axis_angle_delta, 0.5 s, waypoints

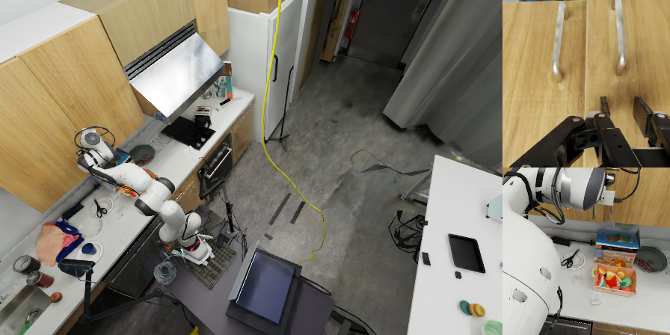R 714 32 681, 72 6 -69, -9 100 -1, 30. Camera -697 215 1871, 35 -47 -81, -80 -60 0

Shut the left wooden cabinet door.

position: 1.2 1.6 -1.3; rotation: 0.29 0.96 -0.05 1.8
